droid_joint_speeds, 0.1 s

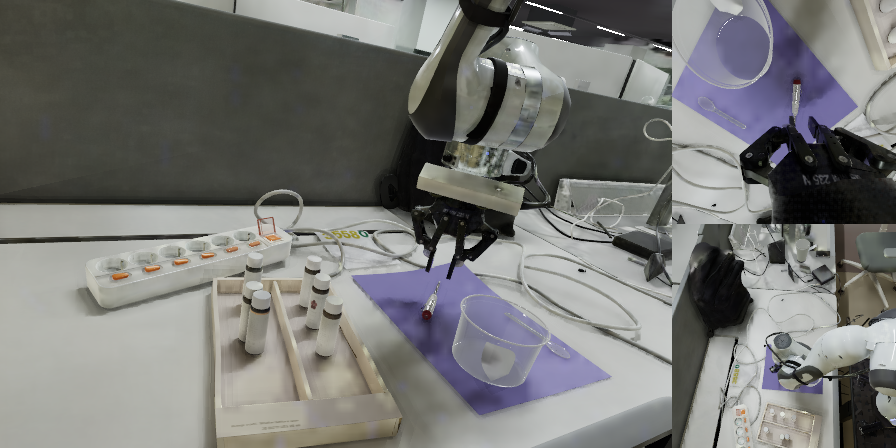R joints -1 30 -12 -127 16 158 22, 526 -151 67, 1 -1 -100, 76 64 0, 31. Camera 78 330 350, 80 -48 -36, -45 -88 18

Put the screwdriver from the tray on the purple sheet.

[0.11, -0.37, -0.15, -0.05, -0.23, -0.32, 0.16, 0.66]
